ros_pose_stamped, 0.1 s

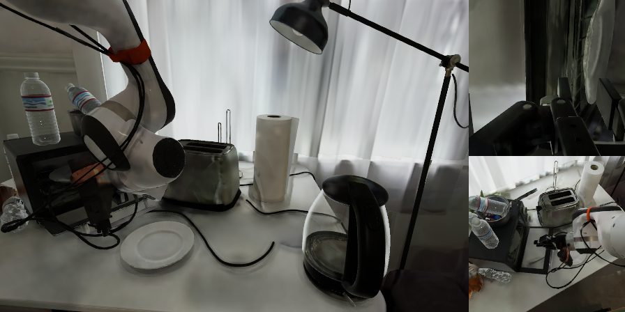R 484 212 123, 33 85 -41, 16 38 91, 26. Camera 47 -304 403, 90 30 -33, 32 -95 2
pose: {position: {x: 0.4840, y: 0.2118, z: 0.1233}, orientation: {x: 0.156, y: 0.826, z: 0.533, w: 0.097}}
gripper: {position: 0.0258}

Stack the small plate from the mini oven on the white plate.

pose: {position: {x: 0.4994, y: 0.2348, z: 0.1125}, orientation: {x: 0.158, y: 0.829, z: 0.527, w: 0.097}}
gripper: {position: 0.0255}
